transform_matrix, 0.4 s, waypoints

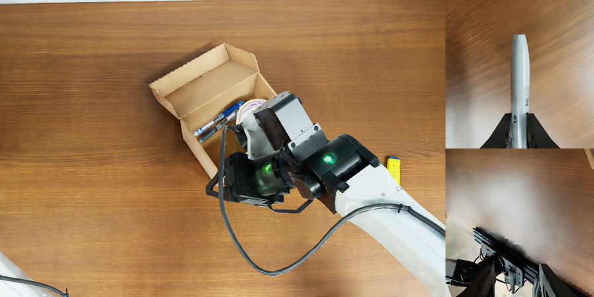R 229 23 202, -2 70 -72, 1 -72 -70, 32. L 343 502 54, 7 -17 -98, -51 -85 11, 11. Camera 30 33 916, 36 -2 -93, -3 -100 1
right matrix: 1.000 0.006 -0.016 0.229 0.015 -0.716 0.698 0.023 -0.007 -0.698 -0.716 0.202; gripper: 0.032
left matrix: 0.859 -0.507 0.075 0.343 -0.489 -0.855 -0.174 0.502 0.152 0.113 -0.982 0.054; gripper: 0.011

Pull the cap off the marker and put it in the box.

right matrix: 1.000 0.007 -0.014 0.229 0.015 -0.715 0.699 0.024 -0.005 -0.699 -0.715 0.202; gripper: 0.034
left matrix: 0.947 -0.306 0.094 0.316 -0.244 -0.880 -0.409 0.335 0.208 0.364 -0.908 0.108; gripper: 0.000
